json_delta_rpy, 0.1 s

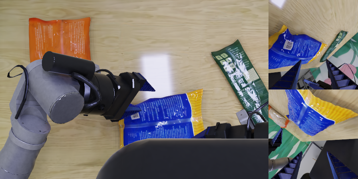R 142 -122 118, -3 75 -66, -69 -50 -53, 63. L 274 -5 118, 10 -61 -79, 69 -53 49, 63. Camera 142 22 870, 20 0 -98, -1 -100 0

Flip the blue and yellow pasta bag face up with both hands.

{"right": {"position": {"x": 8.3, "y": -6.3, "z": 0.5}, "rotation": {"roll": -0.2, "pitch": 7.9, "yaw": -6.7}, "grip": 0.62}, "left": {"position": {"x": -6.2, "y": 9.3, "z": -0.3}, "rotation": {"roll": -2.0, "pitch": 7.1, "yaw": 8.5}, "grip": 0.62}}
